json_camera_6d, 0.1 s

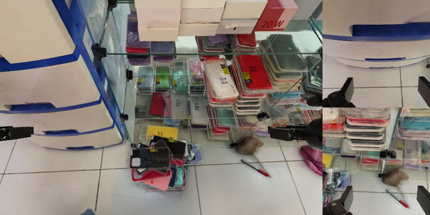R 358 61 533, -4 0 100, 100 -7 4, 88. L -415 68 525, 0 3 100, 100 -4 1, 88. Camera 916, 0 -50 -87
{"right": {"position": [0.358, 0.061, 0.533], "rotation": [-0.073, -0.997, 0.001, 0.997, -0.073, 0.039], "gripper": 0.088}, "left": {"position": [-0.415, 0.068, 0.525], "rotation": [-0.043, -0.999, 0.033, 0.999, -0.043, 0.006], "gripper": 0.088}}

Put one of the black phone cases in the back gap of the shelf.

{"right": {"position": [0.317, 0.081, 0.556], "rotation": [-0.235, -0.969, -0.075, 0.961, -0.243, 0.133], "gripper": 0.088}, "left": {"position": [-0.415, 0.068, 0.525], "rotation": [-0.043, -0.999, 0.033, 0.999, -0.043, 0.006], "gripper": 0.088}}
